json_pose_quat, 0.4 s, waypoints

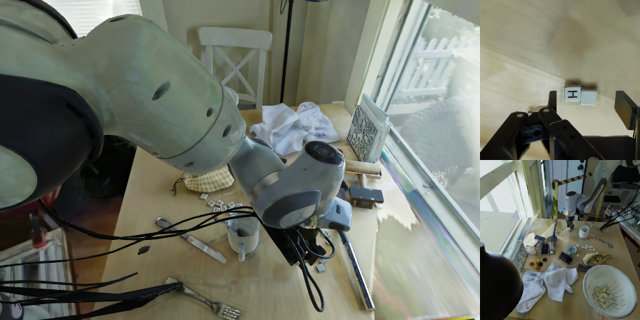R 618 -115 36, -1 1 -100, 2 100 1, 62. Camera 322 -356 694, 36 64 -68, 86 -51 -2
{"arm": {"position": [0.618, -0.115, 0.036], "rotation": [0.005, -0.008, -1.000, -0.007], "gripper": 0.062}}

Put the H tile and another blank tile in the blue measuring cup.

{"arm": {"position": [0.624, -0.117, 0.017], "rotation": [0.003, -0.005, -1.000, -0.005], "gripper": 0.063}}
